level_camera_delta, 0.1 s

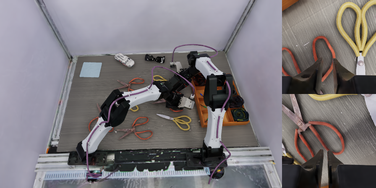R 204 891 568, -54 84 -2, 58 38 72, 6. L 182 898 447, 62 78 -11, -38 17 -91, 19. Camera 955, -3 86 51, 100 3 0

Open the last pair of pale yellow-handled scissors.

R525501430508498478518 L530474459512499482481
